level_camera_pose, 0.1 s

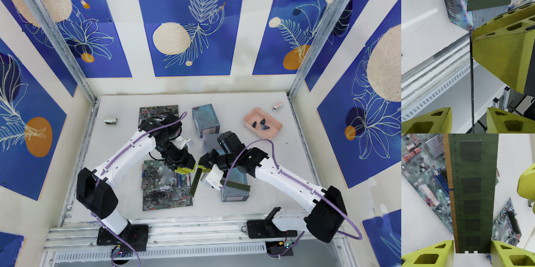R 13 807 341, -72 69 8, -62 -70 35, 26. L -33 776 316, 61 71 -35, 73 -67 -8, 23. Camera 1002, 1 85 53, 100 -1 0
R503702335428569508438430535026 L492694329561571465573433492023

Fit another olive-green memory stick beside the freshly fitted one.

R503702335428569508438431536000 L492695329561571465574433492022
